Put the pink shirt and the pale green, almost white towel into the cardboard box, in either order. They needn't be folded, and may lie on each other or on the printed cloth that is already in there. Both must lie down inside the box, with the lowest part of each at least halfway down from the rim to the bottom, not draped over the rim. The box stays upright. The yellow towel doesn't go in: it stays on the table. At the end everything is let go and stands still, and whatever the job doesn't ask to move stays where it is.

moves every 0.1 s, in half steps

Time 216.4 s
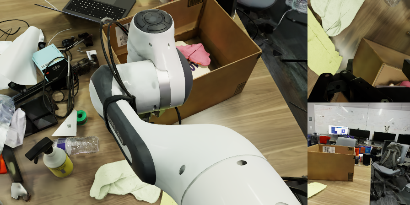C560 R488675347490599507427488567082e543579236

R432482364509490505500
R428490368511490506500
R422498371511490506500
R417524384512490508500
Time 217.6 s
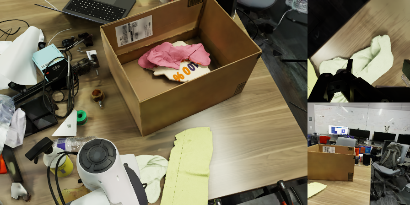C560 R461712298488599504413488549082e539590217

R436566528510496507500e439580493
R445534532511498508500
R453516531511500508500
R457504531509500509500
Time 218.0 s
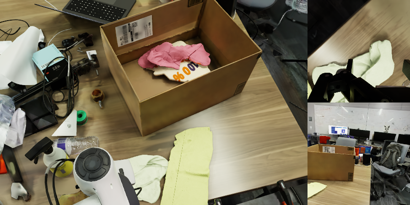C560 R459719298489599505413487547082e534596216

R461498529506502508500
R463498528506502508500
R465498529506502508500
R471500527507502506500
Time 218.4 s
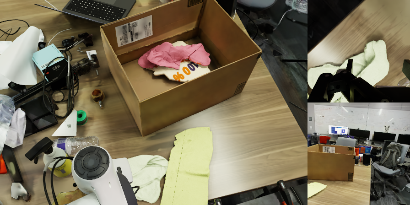C560 R456718300486599506413485547082e533598216

R480502518506500504500
R489504510
R495502503
hold
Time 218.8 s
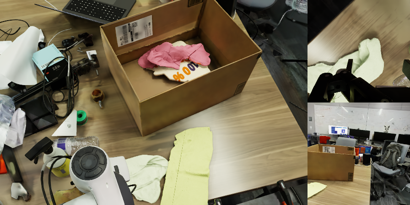C560 R453719302485599509413483547082e531600216

R501496497
R503496496
R503496496
R503496496
R503496496
R503496496
R503496496
R503496496
R501510497
R498526501
R494568505
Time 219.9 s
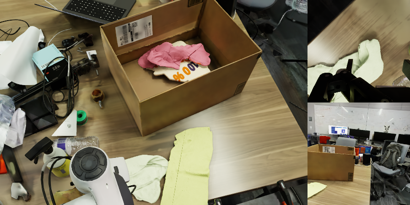C560 R453720301484598508413482547082e530601217

R488606512
R484622518
R481624525
R479608525
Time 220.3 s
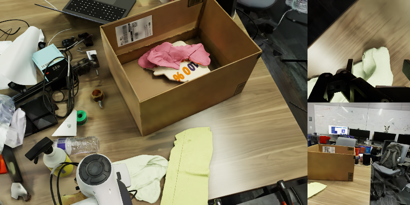C560 R453734301484598507414483548082e525607220

R478592524
R478572519
R479560516
R482542513e481550502
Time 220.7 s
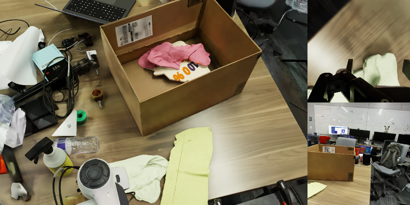C560 R451744303485599508414483548082e522615221

R485528511e487538500
R487520510502498499460
R491514509502498499460
R493512508502498499460
